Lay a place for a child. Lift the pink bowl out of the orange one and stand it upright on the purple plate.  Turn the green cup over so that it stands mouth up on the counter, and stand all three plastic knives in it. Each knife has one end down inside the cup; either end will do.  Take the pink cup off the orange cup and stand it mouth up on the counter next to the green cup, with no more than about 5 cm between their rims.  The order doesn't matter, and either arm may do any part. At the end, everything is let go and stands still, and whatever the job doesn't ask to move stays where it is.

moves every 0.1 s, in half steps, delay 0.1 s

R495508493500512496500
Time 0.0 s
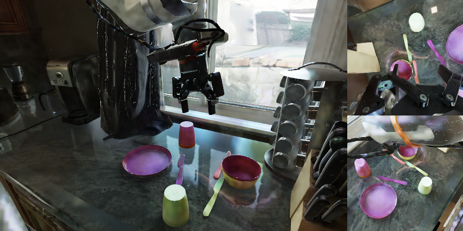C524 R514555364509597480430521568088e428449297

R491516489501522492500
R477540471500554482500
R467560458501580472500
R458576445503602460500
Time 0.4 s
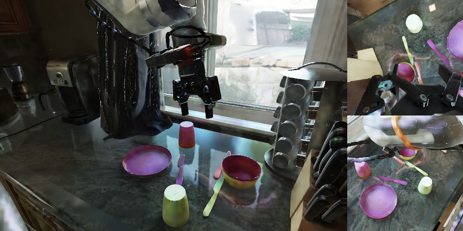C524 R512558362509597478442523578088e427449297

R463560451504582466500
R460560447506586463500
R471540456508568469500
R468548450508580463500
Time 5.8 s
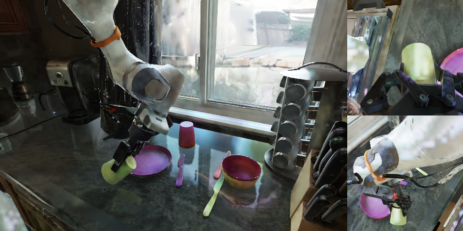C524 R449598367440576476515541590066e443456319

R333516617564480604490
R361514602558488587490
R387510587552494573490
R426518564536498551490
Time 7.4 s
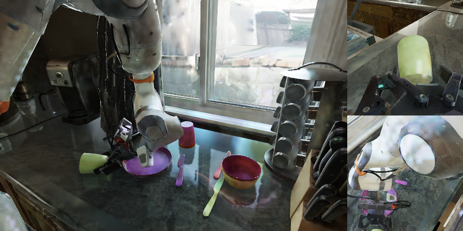C524 R421612388410543492491500600088e465477338

R483472488510498402500
R484466480509498392500
R487464472509500390500
R492466467508502398500
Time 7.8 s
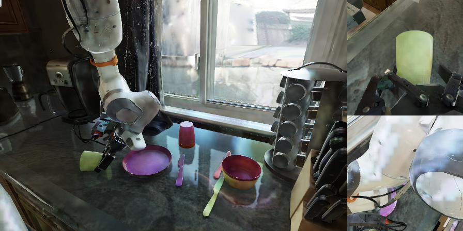C524 R421614392438578494489499599088e447464333

R500470464507502408500
R504476466507502424500
R508482471508504436500
R509486473507504444500
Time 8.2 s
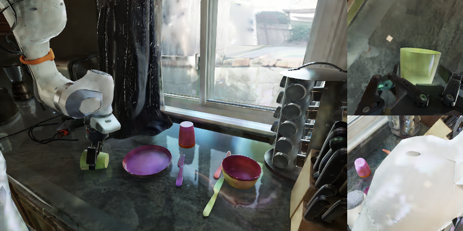C524 R420612391479598497488500599088e430456325

R509488477506506448500
R506488481508506449500
R506486485508506449500
R504486486508504447500
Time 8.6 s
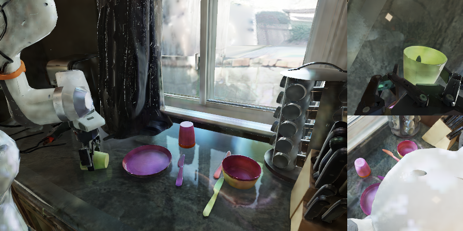C524 R421613389505600500488501599088e426455324

R507484489507506444500
R510480497508506451500
R512480503507504459500
R513484506505504472500
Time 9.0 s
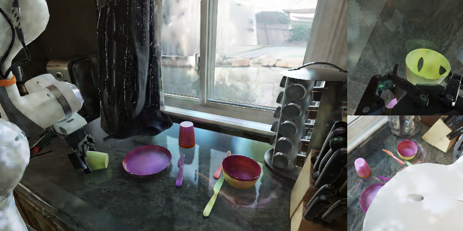C524 R420612387528596503488501599088e423455324

R514488504502504482500
R512492501501504488500
R512492499501502490500
R508494499501502492460
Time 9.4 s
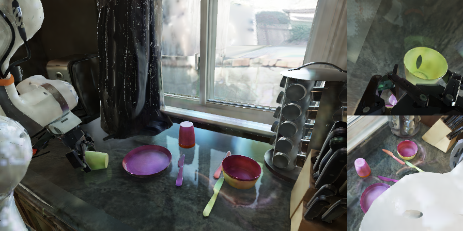C524 R421612388534594504489500599088e422455324

R508494499501502492460
R506494499501502494460
R504494498500500496460
R502496498500500498460
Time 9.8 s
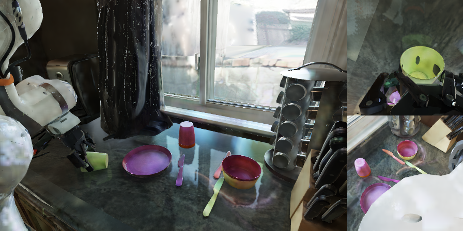C524 R421611388537593504490500600070e422455324

R502496500500500498460
R502496500500500500460
R502496500
hold
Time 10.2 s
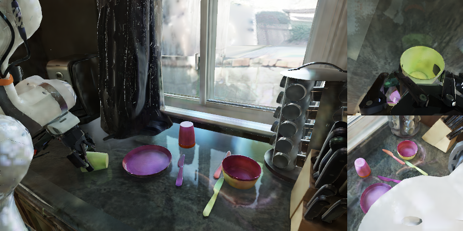C524 R422611388537593504490500600070e421455324

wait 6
R499486492
R499472488
R509452477492494499490
R518436468484486498490
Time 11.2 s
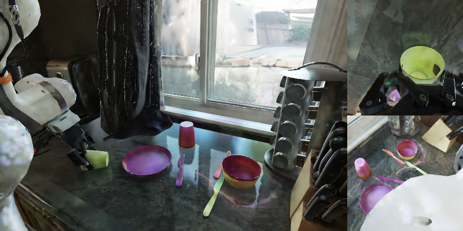C524 R422609388537593503490500600070e421454322

R542434453468470500490
R563438443452458500490
R589444430435444508490
R608450424422434513490
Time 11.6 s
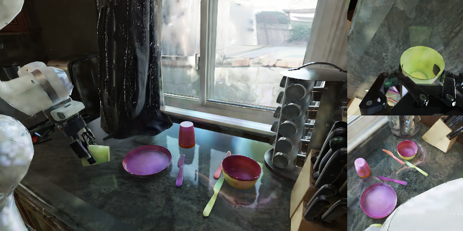C524 R428600383538592493477517596070e421451312

R621458416410426526490
R631462415401422535490
R635470415398420546490
R602482440421440541490
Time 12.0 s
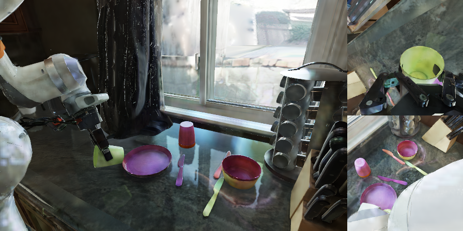C524 R444594370537587468445548569070e423450308

R606492440416440548490
R613508431408438560490
R628518423401436571490
R636534424402442579490
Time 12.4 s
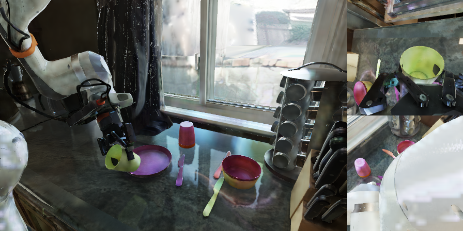C524 R461590358531576444417551523070e427452314

R639544428406448581490
R617550445421460571490
R595552461437470559490
R562560483459482539490
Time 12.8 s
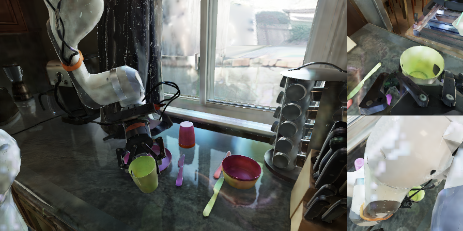C524 R478594345523557421403516484070e436459330

R538564499475490523490
R524552505485494510490
R517538508491496505490
R515524508494496501490
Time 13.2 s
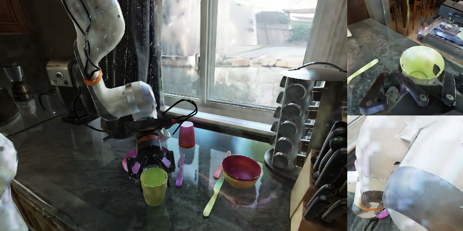C524 R483601343520550415402501478070e442466340

R515514508
R513510508
R511508505
R511508505498498500519
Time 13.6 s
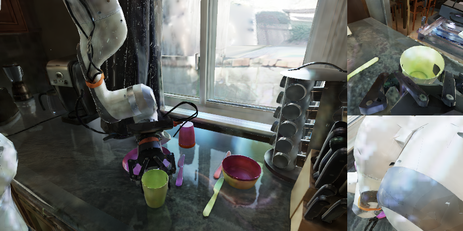C524 R483602343520549415403500477070e443468342

R510508503498498500519
R506506503498500500519
R504504500498500502511
hold
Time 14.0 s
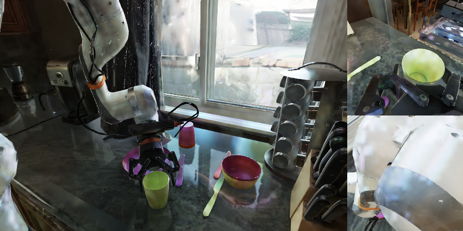C524 R485603344521548415403500476088e443469343

hold
hold
hold
hold
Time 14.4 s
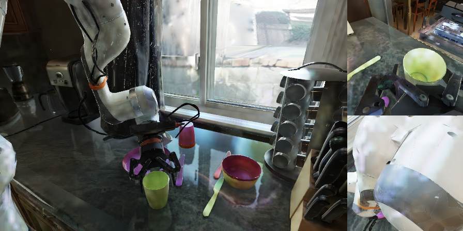C524 R485604344521548415403500476089e444470343

hold
R491484505
R483468508
R478438532506500497500
R474414551513502493500
R488416581534506482500
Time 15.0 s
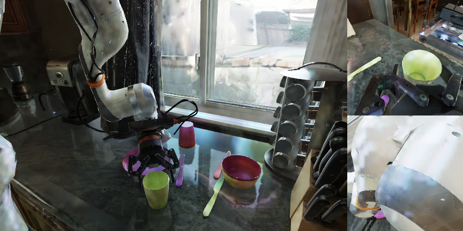C524 R484600346522547415403500475089e443468342

R504426603554510472500
R525444630579520461500
R538460654600528454500
R548472669614538455500
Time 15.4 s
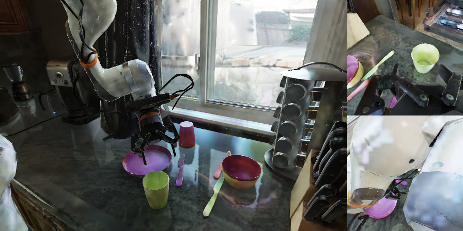C524 R487590363527564428404519481089e439461333

R554476670622544460500
R557486666624550472500
R555492664623554480500
R552498659622556492500
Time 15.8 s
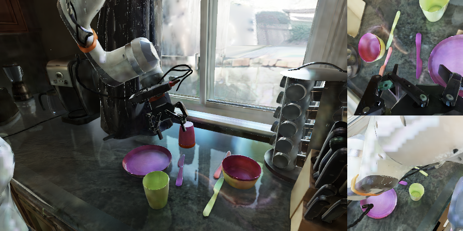C524 R498586392532590471410538518089e437456324

R546504658618556504500
R532510635601550512500
R527516612585542516500
R517528577557530515500
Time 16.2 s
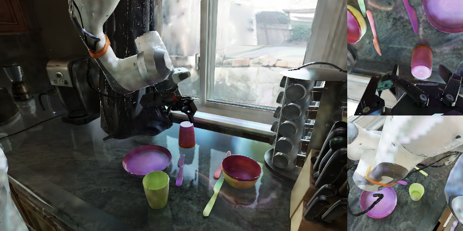C524 R506585416531593517419517556089e441457323

R510534550537520510500
R503526529521514509500
R498514520513510506500
R498504516510508503500
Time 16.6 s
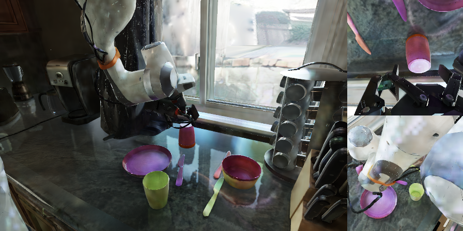C524 R508589422529591530423503564089e445460328

R498498514508508503500
R499498512508506503500
R497500512508506503500
R497502508506504503500
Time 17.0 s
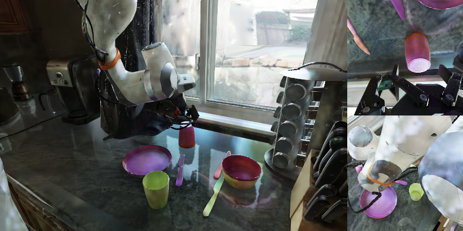C524 R508589423529590531424502565089e446460329

R498504504
hold
hold
hold
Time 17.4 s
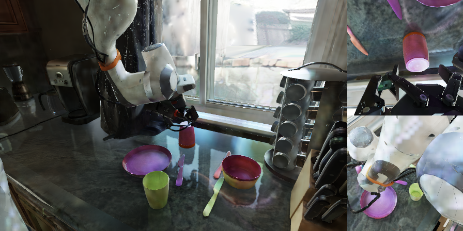C524 R508589424529590533425500566089e446461329

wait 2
R502506500
R502514502
R505534507
R509552511
R514566516
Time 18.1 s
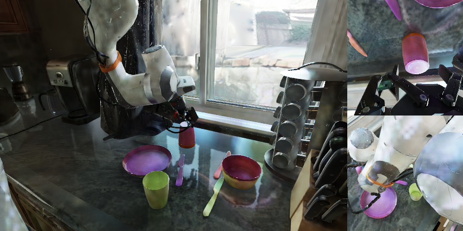C524 R508591424528590533425499566089e447462331

R520574520
R518562520
R514548520
R510526515
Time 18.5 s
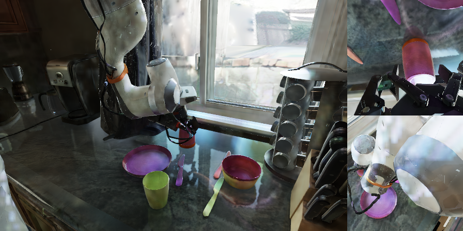C524 R509601425527590533426498567089e450467337

R509510511
R505500509498500496460
R505496505498500496460
R503498504498500496460
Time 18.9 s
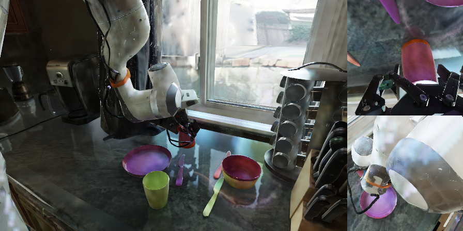C524 R510604426528590533426498567080e451469339

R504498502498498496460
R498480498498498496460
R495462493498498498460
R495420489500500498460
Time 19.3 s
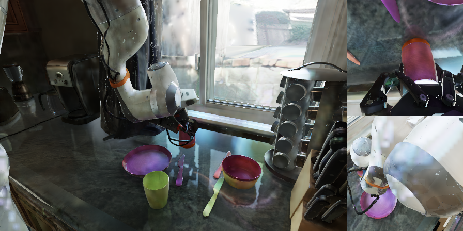C524 R510603427529590533425499567067e450469339

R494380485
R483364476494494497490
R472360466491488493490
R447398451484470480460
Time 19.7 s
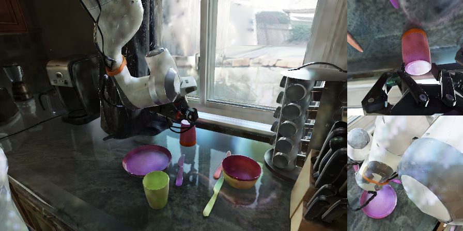C524 R511589430531589535425500567056e447464333

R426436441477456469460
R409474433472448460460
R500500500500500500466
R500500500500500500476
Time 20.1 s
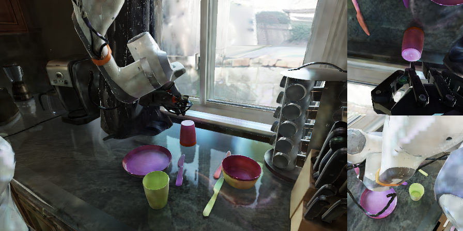C524 R503579426537586535415516550019e440457325

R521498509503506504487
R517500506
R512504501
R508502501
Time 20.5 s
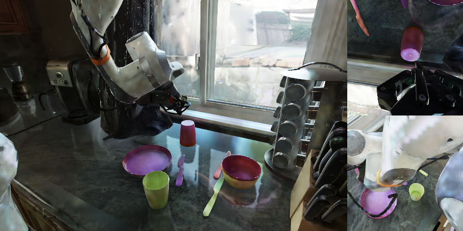C524 R503579427537586535416515552000e440457325

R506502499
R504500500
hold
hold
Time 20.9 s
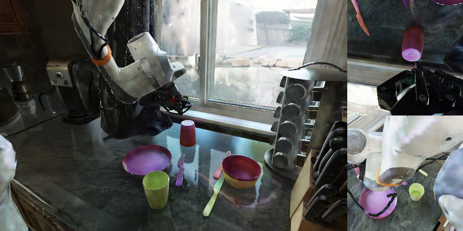C524 R504579427537586535416515551000e440457325

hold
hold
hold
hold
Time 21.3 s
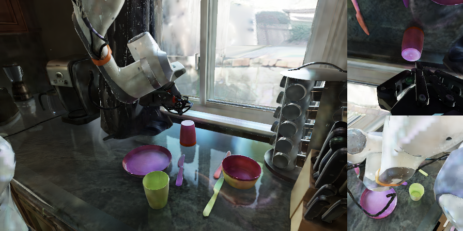C524 R504579427536586535415515551000e441457325

hold
R502504498500506502540
R504508498500512504540
R510520501503528508540
R514528502505542513540
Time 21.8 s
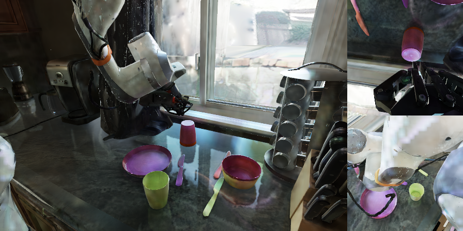C524 R504579427536586535416514553018e441458325

R520538502504554515540
R522540505504560515540
R521540507504562515540
R519540506505564513537
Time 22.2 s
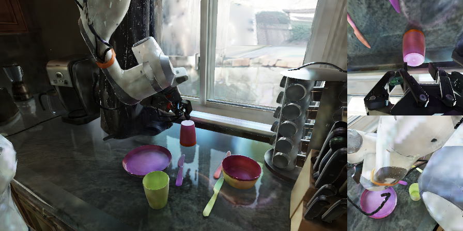C524 R507584427537588530430505571057e442460329

R517532506503552508527
R514524504501542506517
R510512501500528502507
R506504499498518500500
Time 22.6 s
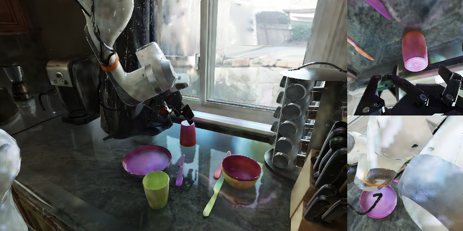C524 R509589428537590524447500585089e442462334

R504500497498512500500
R501498494498510500500
R501498494496510500500
R501498494496508500500
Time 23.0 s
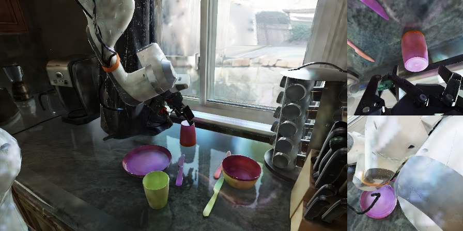C524 R510590428538590523450499587089e442463335

R498496496498506498500
R498496498
hold
R500500496
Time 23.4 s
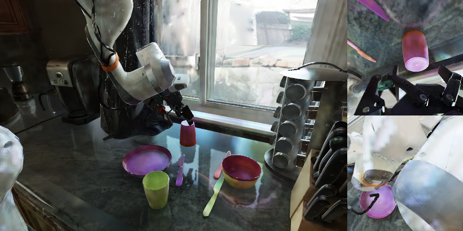C524 R510590428539590521453500588089e441463335

R500500496
hold
hold
hold
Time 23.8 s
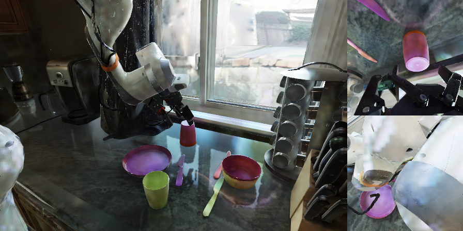C524 R510590428539590521453500588089e441463336

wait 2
R500506500
R502514500
R506534503
R511554505
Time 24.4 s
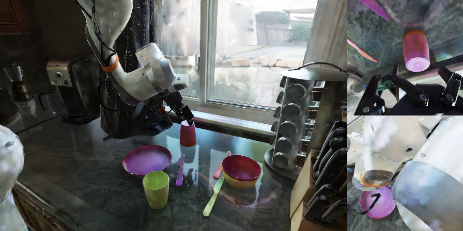C524 R510590428539590520453501588089e441463336

R515570512
R518578518
R517566522
R515552524
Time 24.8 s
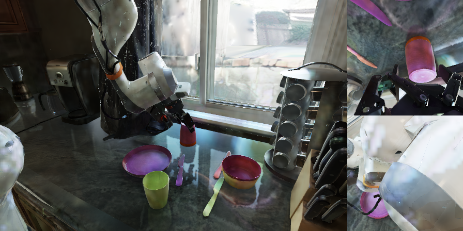C524 R511598426539590519453501588089e443467340

R513530524
R510514521
R508506519504500500460
R504502517504500500460
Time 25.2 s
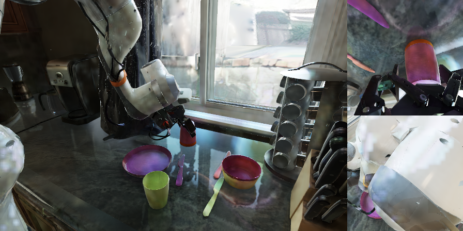C524 R512603427539590519453502588087e444470344

R504504515504500500460
R503506512504500500460
R500504504502500500460
R497504496502500500460
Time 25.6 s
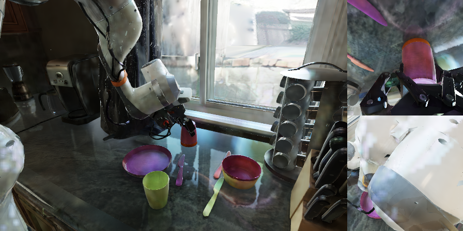C524 R512603429539590520453501588067e444470344

R492488485502500500460
R487474474
R483436472
R481398470
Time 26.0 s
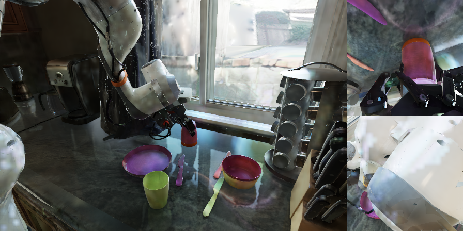C524 R513602429540589520454500589067e443469344

R479370469498498500490
R476358467494494499490
R451382458485474490490
R428414449476454481490
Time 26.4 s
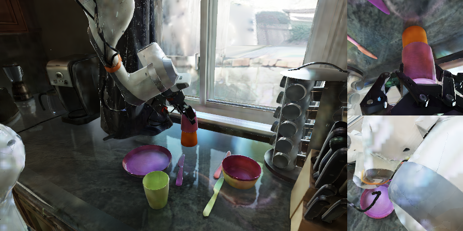C524 R513586429542588522453500588067e440463335

R389454432456424463490
R360478423442402449490
R341494417427390437490
R335496416419386432490
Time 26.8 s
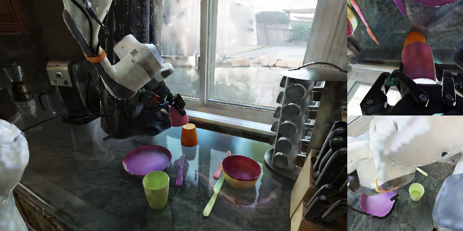C524 R498580424551583522427528562067e435456325

R335502416410386429490
R339504418404388424490
R343514417396392423490
R345522417390396423490
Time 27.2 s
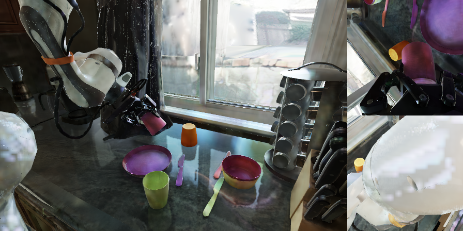C524 R473583415567571522428569495067e427453320

R349532418382404422490
R350542422378410421490
R352560424373420420490
R353574428369428420490
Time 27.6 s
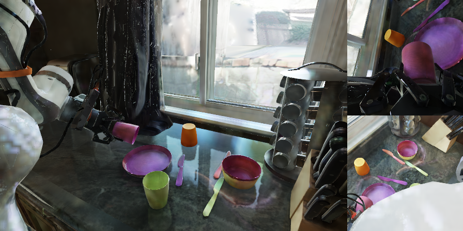C524 R448589404580554524476566429067e417455324

R372574440380444429490
R390572457392458439490
R430572476425476457490
R463570488449488472490
